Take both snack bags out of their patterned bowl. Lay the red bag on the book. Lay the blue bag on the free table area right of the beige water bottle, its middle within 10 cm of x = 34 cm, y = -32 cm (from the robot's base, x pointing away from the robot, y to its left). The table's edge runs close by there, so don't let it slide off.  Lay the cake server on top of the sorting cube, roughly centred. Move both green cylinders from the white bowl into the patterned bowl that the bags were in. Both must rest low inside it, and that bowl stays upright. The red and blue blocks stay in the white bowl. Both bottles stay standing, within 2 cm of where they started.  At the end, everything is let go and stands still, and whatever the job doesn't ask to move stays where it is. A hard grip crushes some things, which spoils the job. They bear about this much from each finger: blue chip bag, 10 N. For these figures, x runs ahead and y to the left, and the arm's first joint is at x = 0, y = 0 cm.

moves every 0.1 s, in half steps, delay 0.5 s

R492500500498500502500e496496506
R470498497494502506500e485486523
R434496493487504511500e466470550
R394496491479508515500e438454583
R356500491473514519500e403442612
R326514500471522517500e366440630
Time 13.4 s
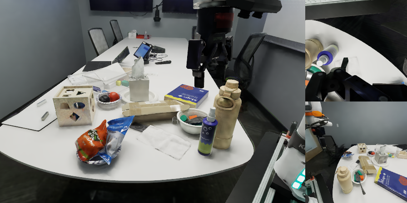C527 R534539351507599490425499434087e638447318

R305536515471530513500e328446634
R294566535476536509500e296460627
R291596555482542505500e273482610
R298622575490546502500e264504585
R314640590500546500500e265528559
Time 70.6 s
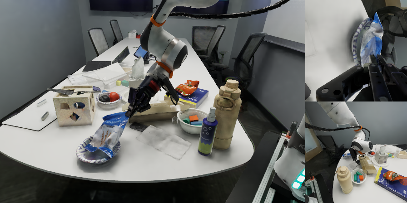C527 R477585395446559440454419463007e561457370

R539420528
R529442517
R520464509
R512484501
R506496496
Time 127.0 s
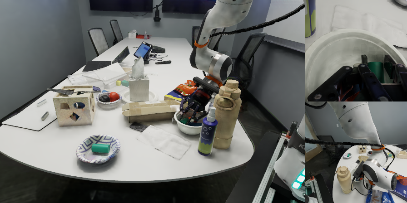C527 R533606415440559447422471556033e571463390

R498506502
hold
hold
hold
R498504502
R498506504
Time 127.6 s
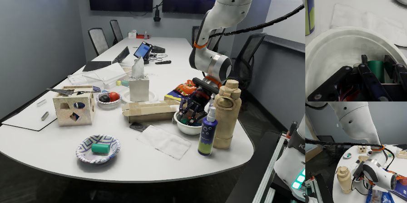C527 R533607416440559447422471556033e570464390

R500506504
R500506504
R500506504
R500506504
R500506504
R500506504
R500506502
R500506502
R500506502
R500506502
R500506502
R500506502
R500506502
R500506502498502498467
R500506502498502498467
R500506502498500498470
R500504502498500498472
R500504502498500498472
R502504502498500498472
R502504502
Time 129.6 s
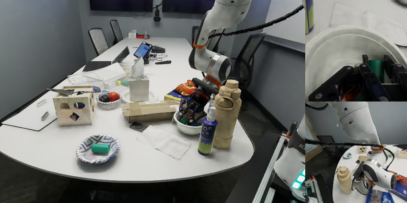C527 R532607416440560447422471555029e570464390

R502504500
R502504500
R502504500
R502504500
R502504500
R502504500
R502504500
R502504500
R502504500
R502504500
R502504500
R502504500
R502504500
R502504500
R502504500
R502504500
R502494502
R502486502
R504476502
R504468502
R506458500
R508450496
R508452494
R510454492
R511460488
R513464487
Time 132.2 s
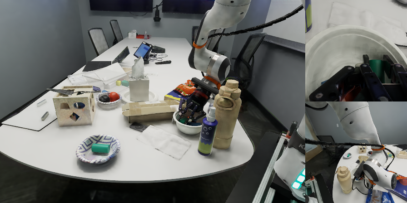C527 R532607417440560447422470555028e570464390

R513468485
R513468485
R511468484
R507472486
R503482488
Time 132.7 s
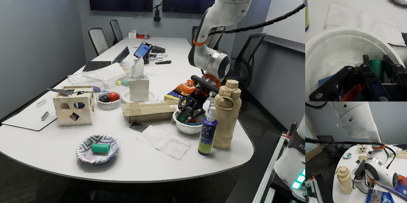C527 R531605418439560448422470556028e571463390

R498492492
R498502496
R500506498
R500508502
R500506504
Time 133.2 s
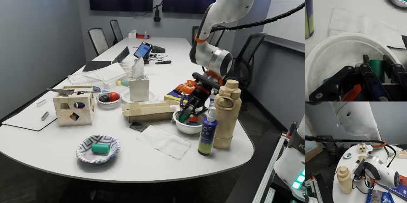C527 R533601417440560447422472556028e572461388

R500506504
R500506504
R500506504
R500506504
R500506504
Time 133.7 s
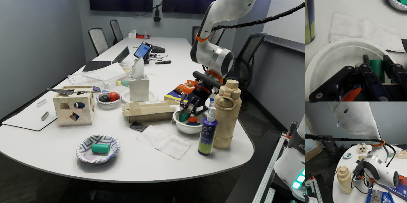C527 R533600416440560446422472556028e573459387

R500506504
R496480504
R490452500
R472430493500504500490
R455410486498508498490
R433416475496514496490
R422428464494520492490
R414450460496524490490
R408468460496528490490
R408478456496528490490
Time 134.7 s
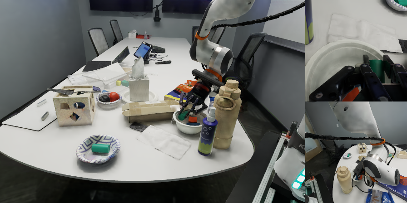C527 R531597417440560446422473556028e573458385

R410484456496528490490
R414486456497530488490
R414484454497530488490
R418484450494530490490
R420484448494530490490
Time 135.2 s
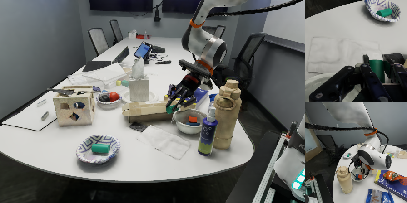C527 R516587412438560449427479565028e575452377

R424488445494530490490
R429490443497530488490
R431492441497528488490
R433492441497528488490
R433492441495528488490
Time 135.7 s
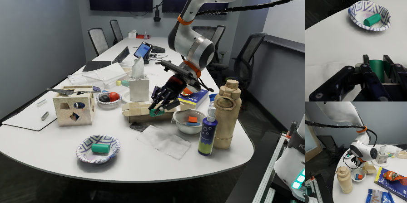C527 R498587404435562456436487575028e572450370

R430490445495530488490
R428492447497530488490
R426492449497530488490
R426496449497528488490
R426500451495528488490
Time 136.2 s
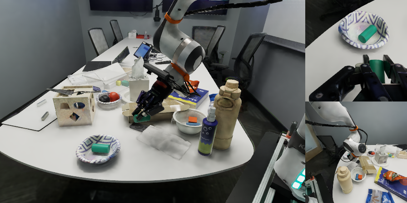C527 R483587393433564462447494584028e569450364

R426510453495528486490
R426518455495530486490
R426534459497530486490
R428548463497530486490
R435566471495530484490
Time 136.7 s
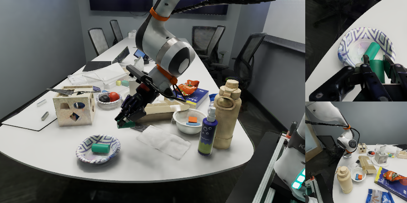C527 R468586381432567469459501591028e565450358

R445576479495530486490
R460564490499524488490
R474562499500518490490
R482554503502514492490
R488546505502512494490
